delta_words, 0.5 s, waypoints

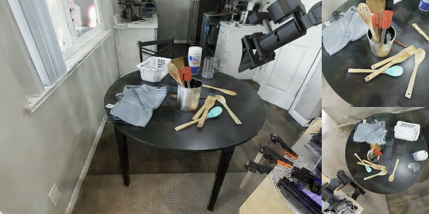R 323 242 616, -42 68 61, 85 4 53, 64. Camera 601, 1 56 83, 100 -1 0

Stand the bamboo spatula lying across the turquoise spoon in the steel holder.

R left 68 down 154 away 49 tipnear 17 cw 37 tipright 3 close 9
